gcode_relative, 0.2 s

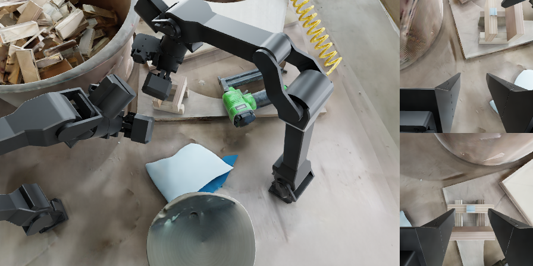R 309 -4 139, 13 35 -93, 93 -36 0, 49. L 195 92 124, 44 -18 -88, -35 -94 2, 39. Camera -105 -52 715, 38 -6 -92, -12 -99 2

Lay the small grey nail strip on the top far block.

T1 G91 G1 X-0.6 Y-2.6 Z11.3 A0.0 B0.0 C0.0 S49.1
T2 G91 G1 X0.0 Y0.0 Z0.0 A0.0 B0.0 C0.0 S39.2
